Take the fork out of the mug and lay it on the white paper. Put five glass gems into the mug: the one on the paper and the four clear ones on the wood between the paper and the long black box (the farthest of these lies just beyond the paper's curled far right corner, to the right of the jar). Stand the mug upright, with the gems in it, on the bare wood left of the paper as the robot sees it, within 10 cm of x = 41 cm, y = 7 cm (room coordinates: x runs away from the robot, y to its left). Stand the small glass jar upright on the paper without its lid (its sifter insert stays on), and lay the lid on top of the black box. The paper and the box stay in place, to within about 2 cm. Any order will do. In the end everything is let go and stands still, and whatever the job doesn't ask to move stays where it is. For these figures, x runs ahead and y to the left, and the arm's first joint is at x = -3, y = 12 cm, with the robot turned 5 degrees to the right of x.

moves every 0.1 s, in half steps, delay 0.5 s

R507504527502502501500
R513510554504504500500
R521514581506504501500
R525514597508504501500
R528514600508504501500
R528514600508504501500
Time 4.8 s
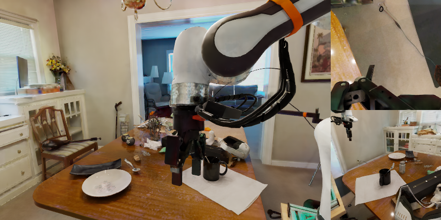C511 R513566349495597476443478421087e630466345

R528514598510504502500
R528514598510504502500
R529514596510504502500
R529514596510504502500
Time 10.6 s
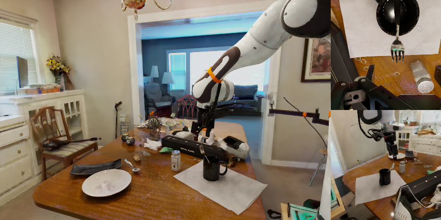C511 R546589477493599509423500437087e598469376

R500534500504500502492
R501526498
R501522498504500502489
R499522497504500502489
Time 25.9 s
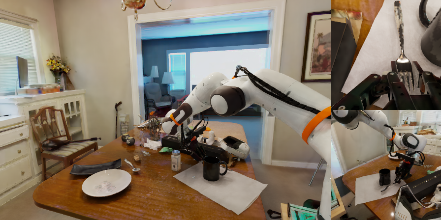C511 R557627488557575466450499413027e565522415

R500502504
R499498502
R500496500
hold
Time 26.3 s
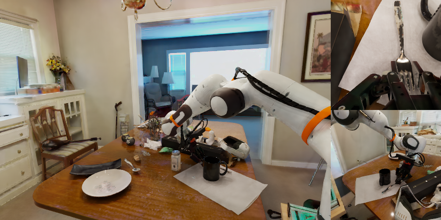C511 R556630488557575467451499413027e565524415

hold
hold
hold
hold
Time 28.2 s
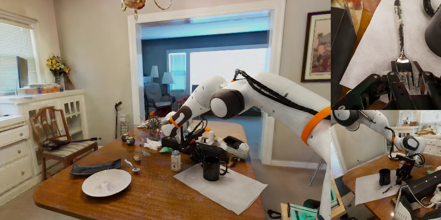C511 R556631489557576468451500413033e565525415

hold
hold
hold
hold
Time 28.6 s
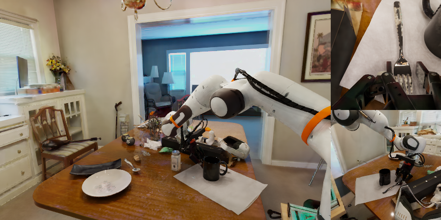C511 R556631489557576468451500413040e565524415

R489474504
R480448506
R471444491501492512500
R465448476504484521500
R464466453505474533500
R469478436504468539500
R474486421505466542500
R479488414505464544500
R483488411505464544500
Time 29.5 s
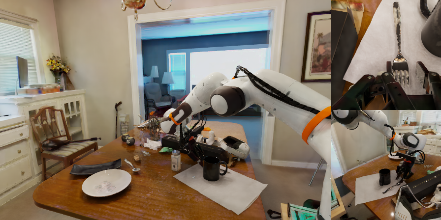C511 R552626490554579472453501412040e565518413

R484486414506464544500
R482486418506466544495
R481488419506466544495
R481490426506468544495
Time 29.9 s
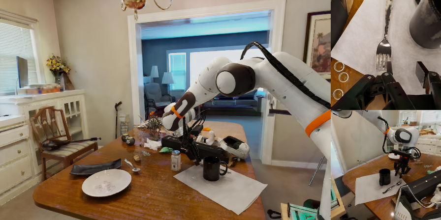C511 R544625483540590484467498406040e568502405

R484492438505470542500
R493492457504478535500
R500498471503482528500
R501504483503484523500
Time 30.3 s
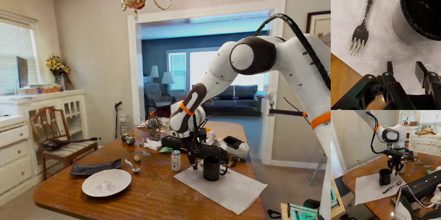C511 R539624473525597493483498401037e574489397

R503506493502488516500
R504510502500494511500
R503512508499496506500
R503514512
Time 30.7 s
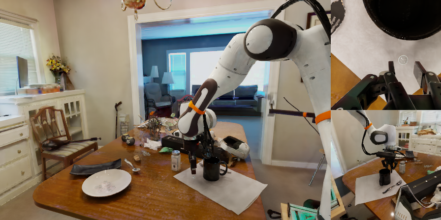C511 R534624463505600500499500400034e581481391

R502516514
R502522516
R503522519
R503518519
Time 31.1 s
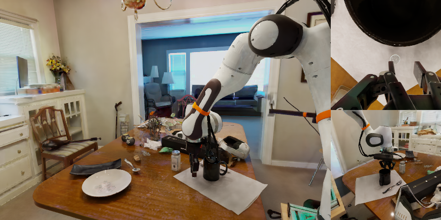C511 R534626460500600501503501400034e583480391

R502514521
R502512521
R500510520
R500510520
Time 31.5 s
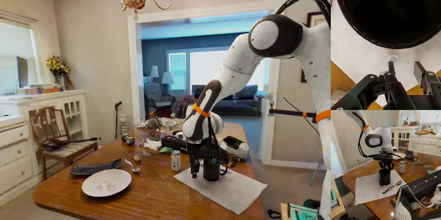C511 R534627459499600501504501400034e583480391

R500508520
R497506516
R495504511
R496502505
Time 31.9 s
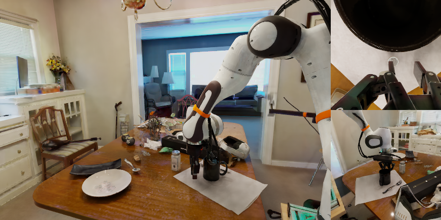C511 R534628459499600501504501400034e583481392

hold
hold
hold
hold
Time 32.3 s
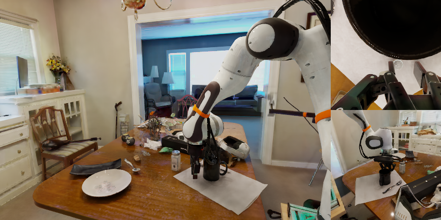C511 R535629462498600501504501400034e582481393

hold
hold
hold
hold
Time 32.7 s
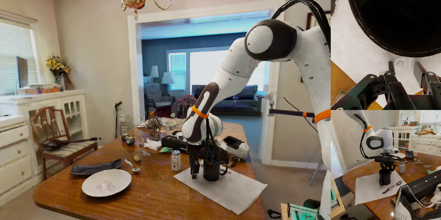C511 R534630462498600500504500400034e582482393

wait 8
R501502503
R502508505
R502510505
R502514505
R500516504
R500516504
R500516504
R500514504
R499514506
R499512506
R497510507
R496506509
R494502508
R495500506
R497498503
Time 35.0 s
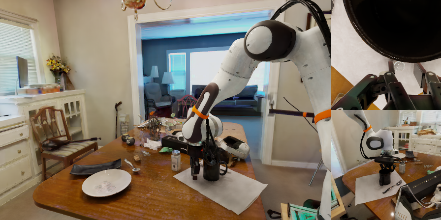C511 R535631461498600499504499400034e582483394

hold
hold
R501500498500500500466
R501500498500500500466
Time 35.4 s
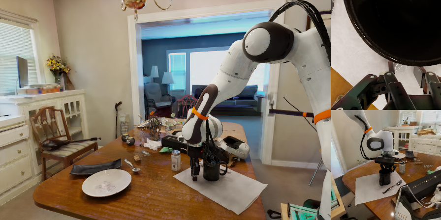C511 R535632462498600500504500400034e581483395

R501500498500500500469
R501500498500500500478
R501500498500500500485
R501500498500500500485
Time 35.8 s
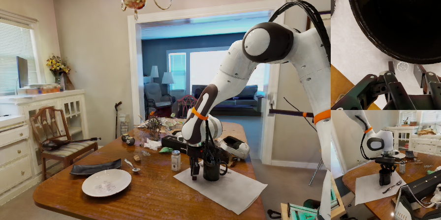C511 R534632463498600500504500400031e581483395

R501500498500500500485
hold
hold
hold
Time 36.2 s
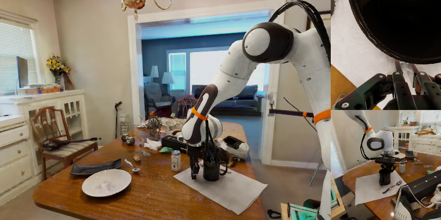C511 R534632463498600500504500400015e582483394

hold
R503472499
R503444497
R510418498500508500490
R520396494498514499490
R531388490496520498490
R537386486496524498490
R539390482497526497490
R539392480497526497490
R548410482497526497490
R557426484498526495490
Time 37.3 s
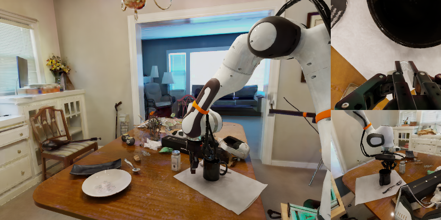C511 R534623465497600502502502400015e584480391

R576462486498524495490
R590490490498524495490
R598506491498518495490
R597510493498512495490
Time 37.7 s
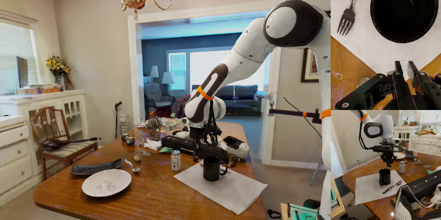C511 R537608465496600501491501400015e591474384

R570526494500506496490
R546536494
R525532494
R509538495
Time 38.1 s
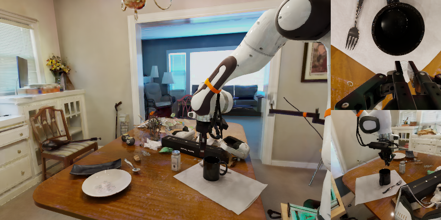C511 R546603465496600501481500402015e596471379

R503538499
R497536501
R496532500
R494524499
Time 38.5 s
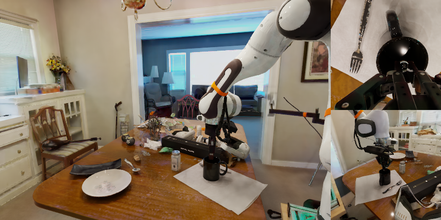C511 R556607465497600500477500403015e597470380

R494520499
R496518500
R495518502
R496520500
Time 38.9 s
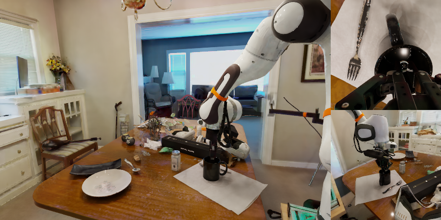C511 R557613465498600501477500403015e596472382

R496518500
R496512500
R496506500
R495502502
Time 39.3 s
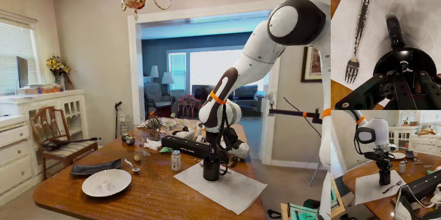C511 R557616464498600501477500403015e594473384

R495500502
R497500503
R497500503
hold
